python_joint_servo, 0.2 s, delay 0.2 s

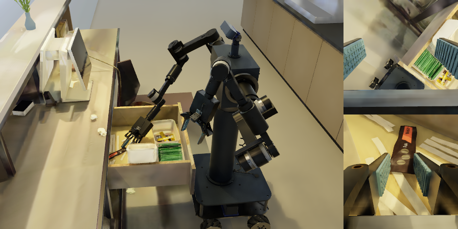R joints -31 79 -63 15 18 53, 612 55 -171, 66 56 -50, 66 -75 4, 31. L joints -56 1 -106 77 -127 118, 302 497 232, 30 -1 -95, 63 -75 20, 84. Camera 491 1561 1082, -8 -82 -56, -99 10 0
right.servo_j([-0.548, 1.383, -1.091, 0.267, 0.321, 0.928])
right.gripper.move(0.031)
left.servo_j([-0.981, 0.014, -1.844, 1.341, -2.208, 2.056])
left.gripper.move(0.084)

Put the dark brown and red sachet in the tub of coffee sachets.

right.servo_j([-0.542, 1.360, -1.127, 0.272, 0.334, 0.926])
right.gripper.move(0.000)
